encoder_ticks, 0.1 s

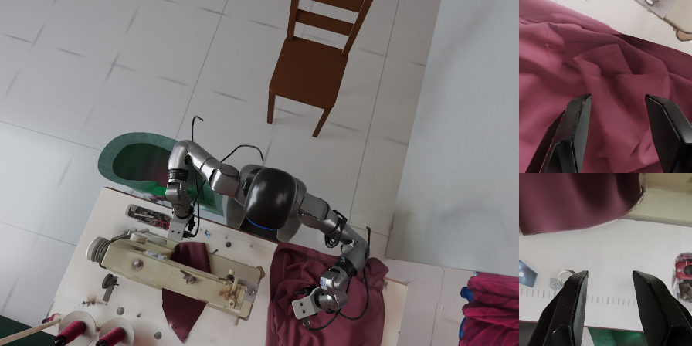R joints 22 -58 -27 -38 84 65 -20, 167 -259 41, 46 4 -89, 11 -99 1, 32. L joints -34 71 -3 -23 -12 71 -72, 269 193 113, 29 -43 -86, -82 -57 1, 40. Camera 146 16 1201, -22 -7 -97, -30 95 0
2303,1390,1736,1610,3004,2793,1821,32,1663,2853,2018,1788,1915,2850,1223,40

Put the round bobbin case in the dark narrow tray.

2158,1469,1943,1489,3232,2781,1400,32,1663,2853,2018,1788,1915,2850,1223,40
